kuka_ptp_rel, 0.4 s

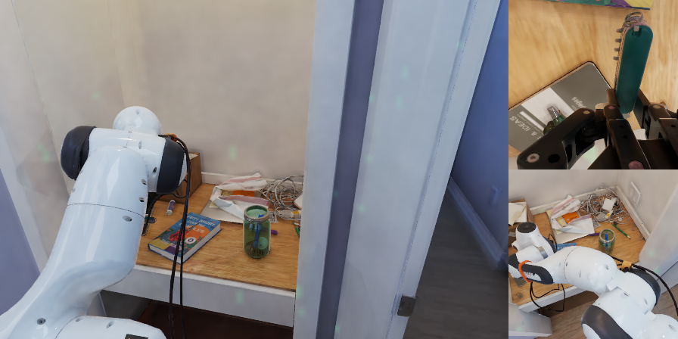R joints 30 48 21 -83 -2 131 -55, 476 570 98, -14 22 -97, -98 -19 9, 20. Camera -78 -345 761, 74 52 -43, 58 -82 0

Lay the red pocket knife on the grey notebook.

PTP_REL {A1 6.60, A2 15.41, A3 3.04, A4 21.00, A5 -1.48, A6 -4.99, A7 -12.27}
GRIP(0.4)
